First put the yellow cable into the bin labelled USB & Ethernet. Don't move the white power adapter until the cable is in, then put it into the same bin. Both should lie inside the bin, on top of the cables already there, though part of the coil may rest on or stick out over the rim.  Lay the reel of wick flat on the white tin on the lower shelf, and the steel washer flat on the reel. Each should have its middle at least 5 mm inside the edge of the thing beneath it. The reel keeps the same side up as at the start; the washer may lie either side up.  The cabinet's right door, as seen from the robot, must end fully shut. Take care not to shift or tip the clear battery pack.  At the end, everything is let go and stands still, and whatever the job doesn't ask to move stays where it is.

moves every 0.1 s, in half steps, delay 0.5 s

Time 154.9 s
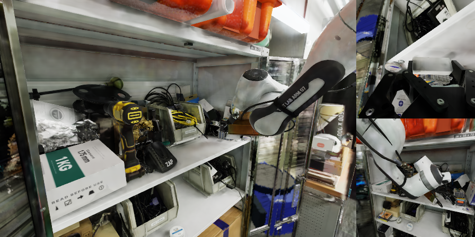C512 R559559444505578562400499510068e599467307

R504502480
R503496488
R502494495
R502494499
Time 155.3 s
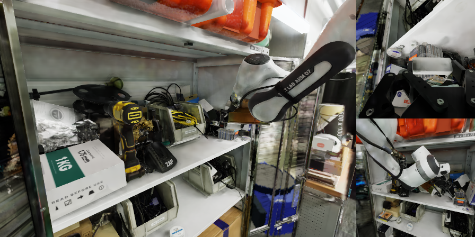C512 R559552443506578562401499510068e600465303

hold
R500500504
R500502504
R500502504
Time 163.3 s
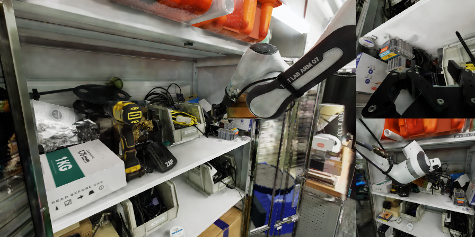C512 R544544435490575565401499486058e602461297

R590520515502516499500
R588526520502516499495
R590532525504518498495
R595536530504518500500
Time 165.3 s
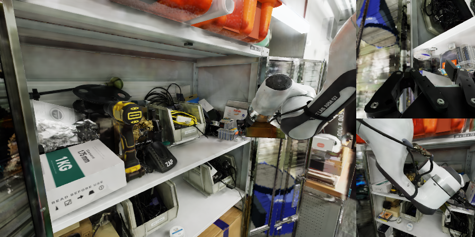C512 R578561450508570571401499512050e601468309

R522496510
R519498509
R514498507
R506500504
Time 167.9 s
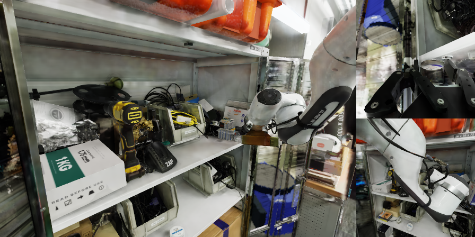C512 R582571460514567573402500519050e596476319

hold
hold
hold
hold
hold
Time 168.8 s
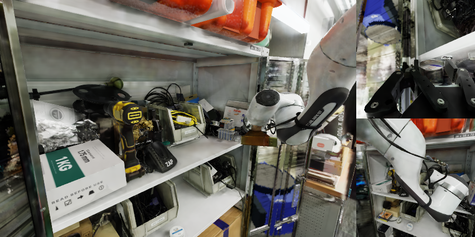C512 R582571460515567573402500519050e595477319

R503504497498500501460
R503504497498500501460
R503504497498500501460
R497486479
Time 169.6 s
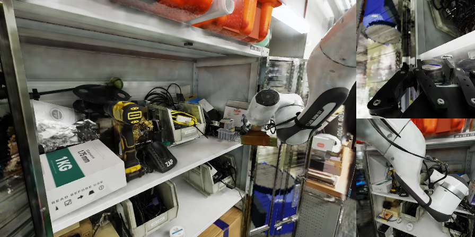C512 R582570460515566573402500520041e595476318

R491450432
R501466453
R506478469
R505482478
R502482484
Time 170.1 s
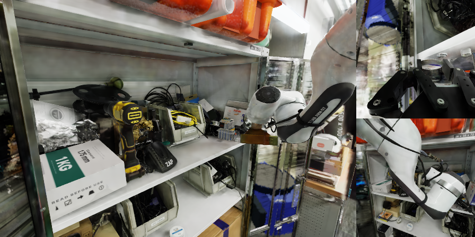C512 R580567456515567573402500520041e596473315

R500484489
R498490495
R499496498
hold
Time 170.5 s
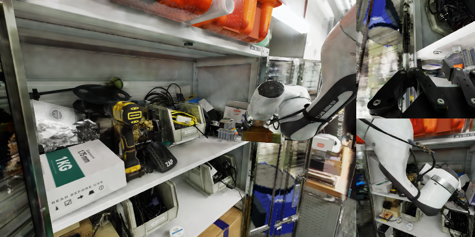C512 R579564450515568572402500520041e598469310

R500502504
R500502504
R498502505
R498502505
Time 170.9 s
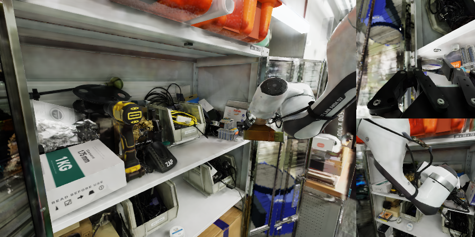C512 R579562448514567573402500519041e599467308

R498502505
R498502505
R498502505
R498502505
R494508483492488501490
R492512462481476502490
R486518439472464502490
R487514427469460505490
R491502432476466504490
R483502422480468505490
R472506414482470504490
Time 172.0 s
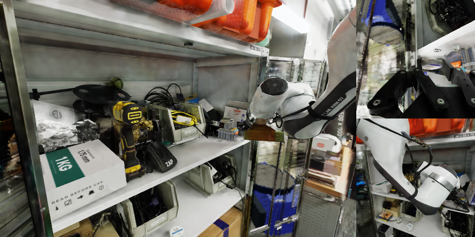C512 R579562448514568572402501518041e599467307

R468510414482474504490
R463514412486480502490
R462518414487486499490
R459520413488490499490
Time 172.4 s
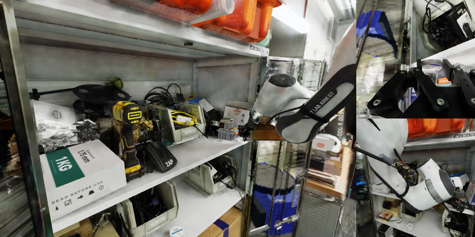C512 R577566441504578562400502503041e604465306

R455522415488492499490
R453522416491494500490
R451522415491496500490
R450524417494498501490
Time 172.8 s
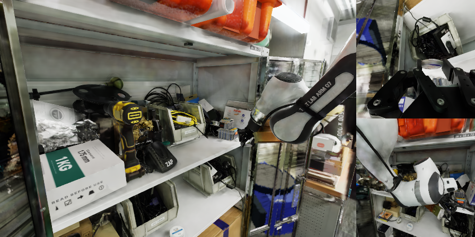C512 R569570429495584554400500491041e606463301

R450526422494498501490
R451526425
R452530432497498499490
R452534436
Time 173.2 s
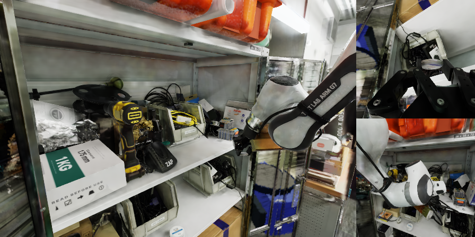C512 R561576418494587549401500486041e605462298

R450538441500498500490
R448546447503498501490
R444552453505498502490
R441558456506498504490
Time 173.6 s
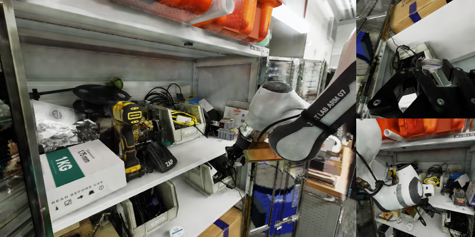C512 R551582406493588546401500484041e603461297

R436560465507498506490
R429562475510498507490
R423564480510496508490
R422566482510496508490
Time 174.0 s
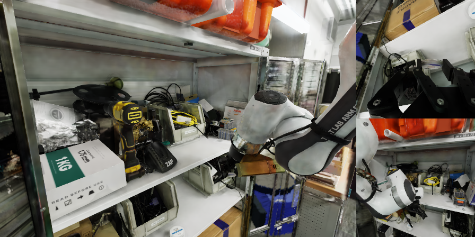C512 R544587398493588547401502483041e600462297

R422570482510498508490
R425570483511498506490
R424572482513498505490
R420572479513498505490
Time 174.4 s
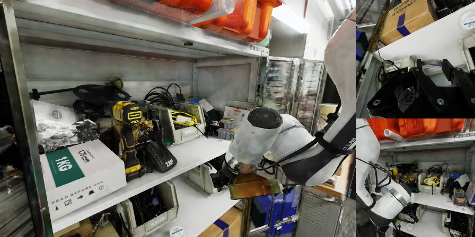C512 R535597389493585551402502482041e593465300

R420574477511498506490
R421574476511498504490
R422576478511496504490
R425576479511496504490
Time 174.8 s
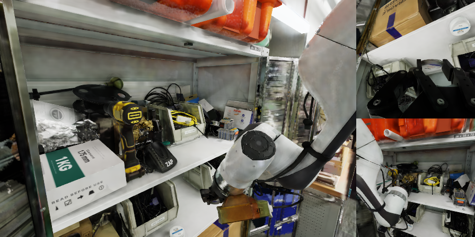C512 R527605386490582556402501481041e586469303

R429580497511498506490
R434578514511498504490
R441574524511498504490
R455558522506498504490
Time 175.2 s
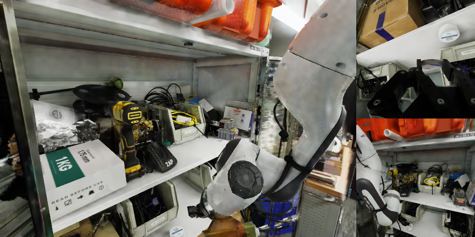C512 R517615381488578562402501480041e577475305

R463548525
R469540525503498503490e490544537
R472532526e497540537
R478532523
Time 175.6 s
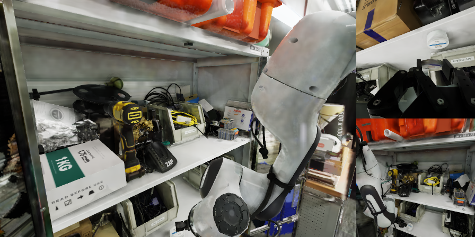C512 R508624380486573567402501479041e569482308

R485530520501500502490
R487528519
R487528515
R486526513e508528532
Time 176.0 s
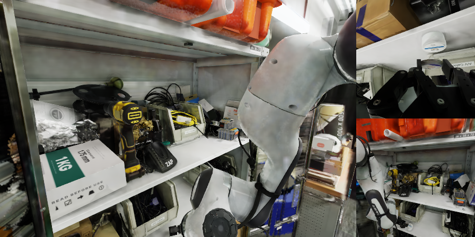C512 R502630384485569571402501479041e565489312

R486526513498500501490e511528534
R492524510
R497520508
R497516503
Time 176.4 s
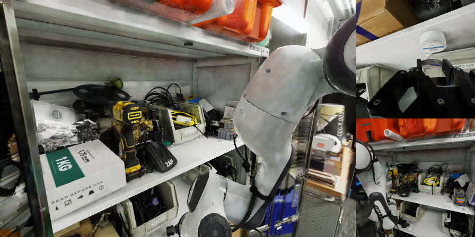C512 R500633387485568572402501479041e564492314

R498512501
R497510499
R498512501
R501510502
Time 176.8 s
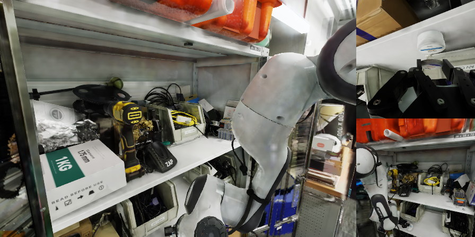C512 R499634388485567572402499480041e565494316

R501508502
R500506500
hold
hold
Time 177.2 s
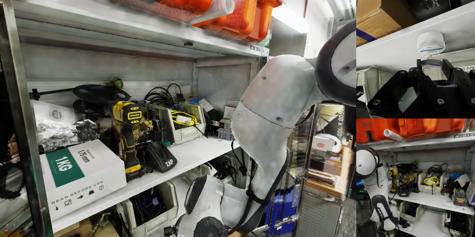C512 R499635388485568572402500479041e565495317

hold
hold
hold
hold
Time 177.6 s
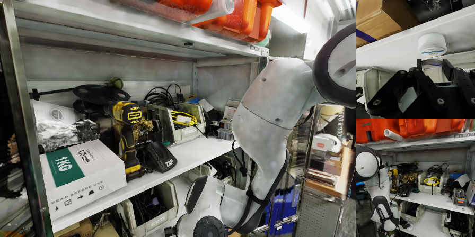C512 R499636389485568572402500479041e566496318

R495508509
R490516517
R489520520
R489526520
R491526519
R490524517e504528523
R492522517e505526522
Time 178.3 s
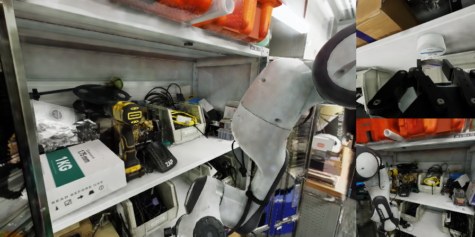C512 R498636389485568572402500479041e565497319

R493518514
R496518511
R496520506
R495516502
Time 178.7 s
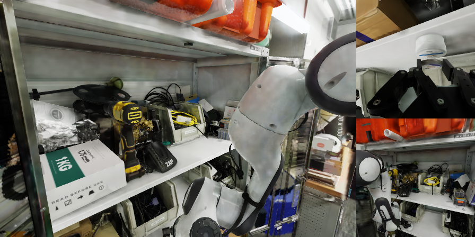C512 R497639392485568572402500479041e565500321

R496512500500500500514
R496506502501500502514
R500506500500500500514e509506511
R500506500500500500508e509506511
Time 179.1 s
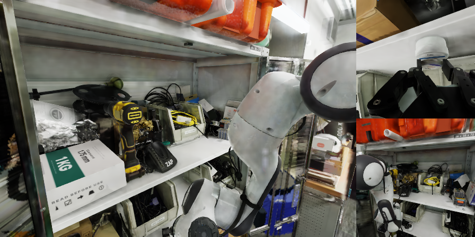C512 R497641394485568571402500479041e565502322

R501504502
R502502504
hold
hold
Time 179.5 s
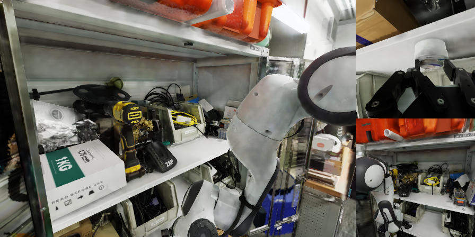C512 R496642394484568571402500478051e565504323

hold
hold
hold
hold
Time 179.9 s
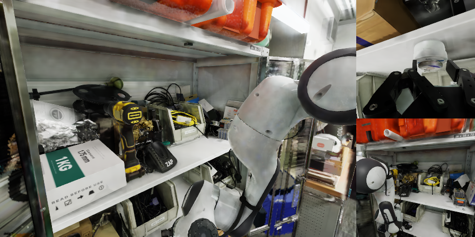C512 R496643394484569571402500478055e566504324

R507474481497500499500
R513450466494500501500
R535418436479500496500
R559390412464502492500
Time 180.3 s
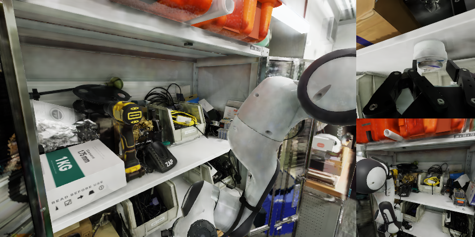C512 R496643394484568571402500478055e566504324

R590366412458504490500
R580386434468502492500
R594384440471504493500
R608390454476504495500
R622382465479506496500
R633372480481508497500
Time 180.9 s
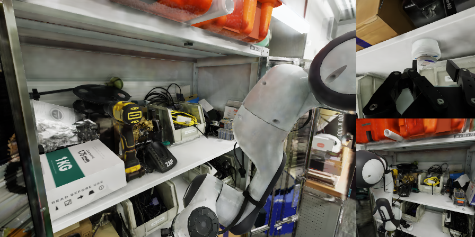C512 R497636388485575564402500478055e569497322

R604398482487506499500
R602396483489506500500
R604394486489506500500
R615384497487508501500
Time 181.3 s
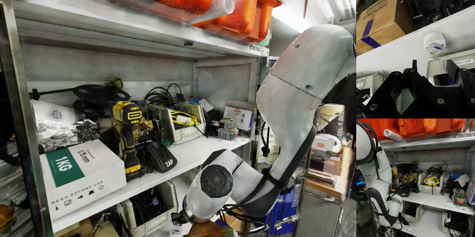C512 R507622383488584554402501478055e580482317

R620376514490508502500
R623374526493508503500
R617380537495508504493
R609386548495506504493
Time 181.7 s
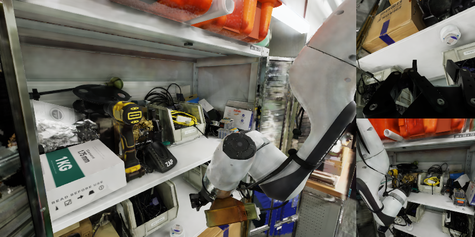C512 R522608384491587549402502480055e590471309

R590404549498506505490
R574422548500504504500
R562436546502506504500
R544454531502506504500
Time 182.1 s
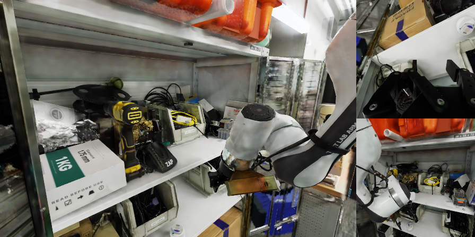C512 R538593391494590544401502483055e600463300

R540452539502506504495
R543448551502506504495
R548442564503508503500
R542448554503508501500
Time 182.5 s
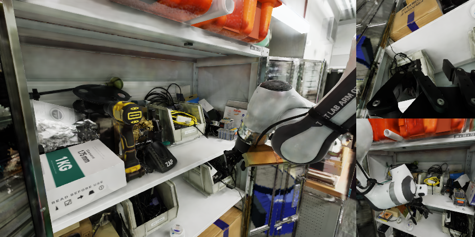C512 R552580401494590543401501484043e605460293

R541450556503508501495
R540450561502506504495
R545448570502506504500
R538458560502506504500
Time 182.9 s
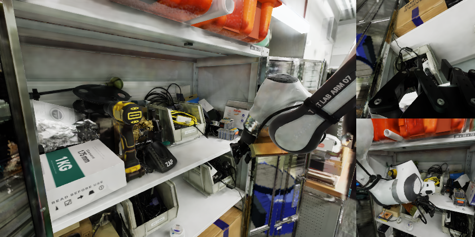C512 R559575409494590544401501485038e607459292

R538460564502508504500
R537462569500508504500
R541458578500508504500
R532464567501506506500
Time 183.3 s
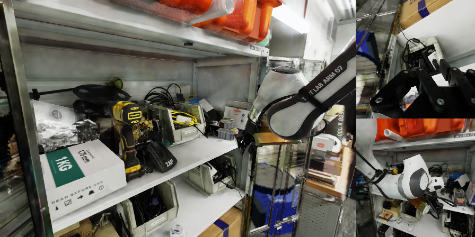C512 R564569416495589545401502486033e608459293

R525476574502506505493
R518488584502506505493
R515496592502506505495
R510498581502506505500
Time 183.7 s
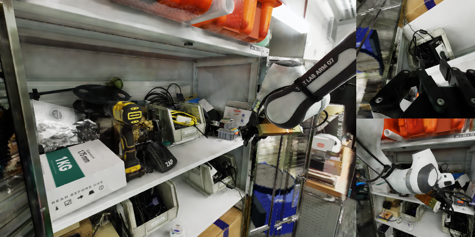C512 R572564426496589546401502488033e609460296

R505504575502506505500
R499506566502506504500
R497506561503504503500
R498504554
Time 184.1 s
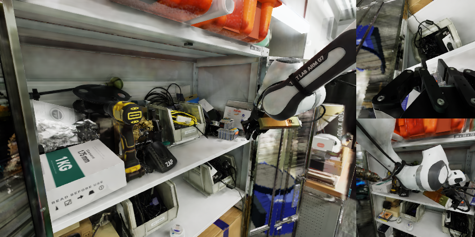C512 R575562434496588547401502489026e609462300

R499500547
R499496542
R499494538
R500492535504504500500
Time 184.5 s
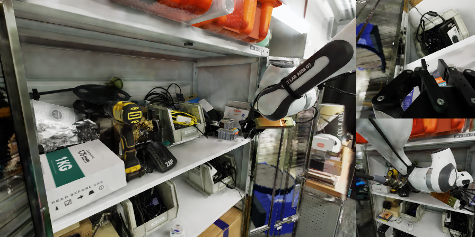C512 R576564444496588548400501490026e609467309

R501494532
R501494530504504500500
R501492526
R500488520
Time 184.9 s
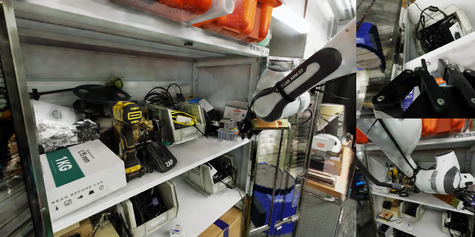C512 R575566449495587548400500490026e609469313

R500486515
R501484513
R500484511
R500484511
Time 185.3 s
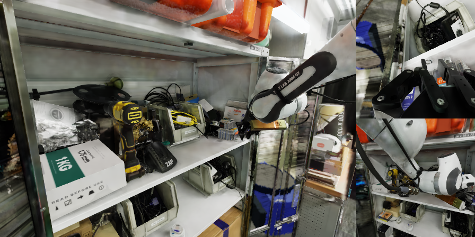C512 R575568452495587549400500490026e609471316

R500486509
R498490505
R498496501
hold
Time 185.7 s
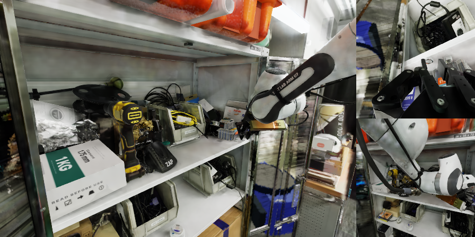C512 R575568453495587549400500490026e609472316

hold
hold
hold
R500508504
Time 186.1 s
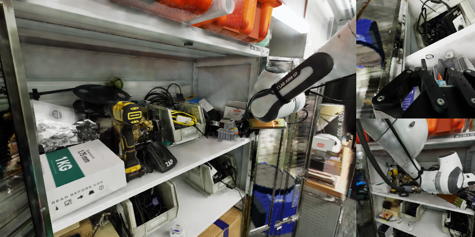C512 R575566454496586550400500492026e608472316

R500516509
R499520512
R497522517
R496520520
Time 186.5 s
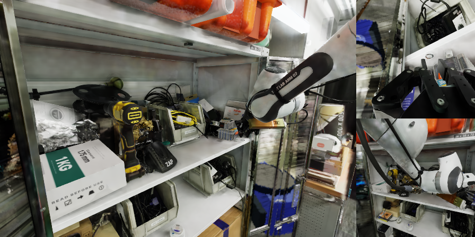C512 R575566454496586550400500492026e608472317

R495514518
R495514518
R496514515
R496512515
R497508512
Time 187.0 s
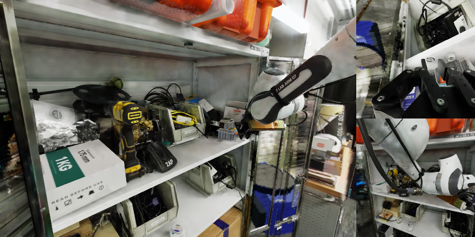C512 R576568454497587549400500492026e608473318

R496506511
R497506508
R497506508
R497506508
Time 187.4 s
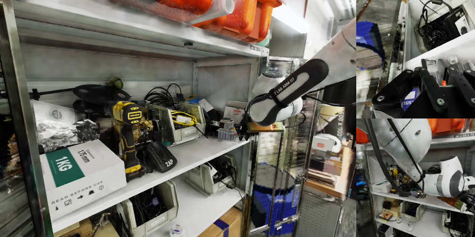C512 R576571456497587549400500492026e608474319

R496506506
R497506503
R498506501
R500506500
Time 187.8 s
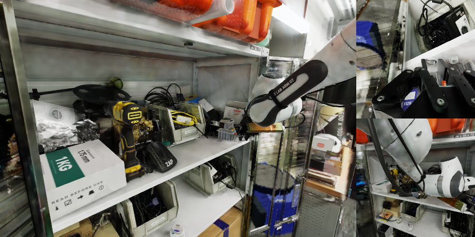C512 R576571456497587550400500492026e608474320

R499506498
R499506498
R499506498
R499506498
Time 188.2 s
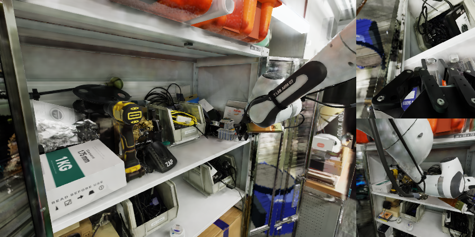C512 R575571457496586550400500492026e608475320

R499506498
R501506497
R501506497
R501506497497500499486
R501506497497500499486
R500506496497500499488
R498502495
R498502495
R498502495
R498502495
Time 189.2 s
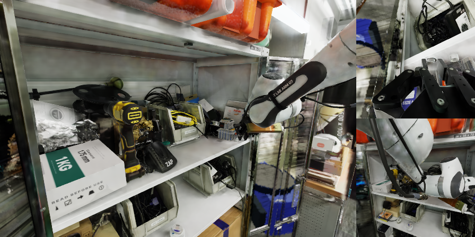C512 R575571458496586551400500492015e607475320

R498502495
R498502495
R498502495
R498492495
R499480494
R500470496
R501458497
R504458498
R506460499
